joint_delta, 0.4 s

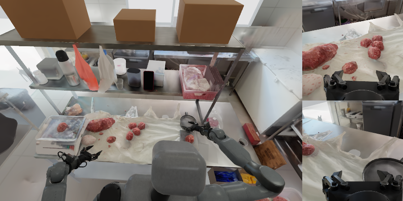R joints 31 11 -77 98 83 -17 -19, 596 -252 126, 63 57 -53, 63 -77 -9, 88. L joints 133 -48 -113 -123 -53 34 49, 302 439 192, 76 -33 -56, -40 -92 -1, 83. Camera -116 35 1145, 70 2 -72, 5 -100 1

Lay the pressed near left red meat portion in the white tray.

R440342605572312435307501 L500500500500500500500501
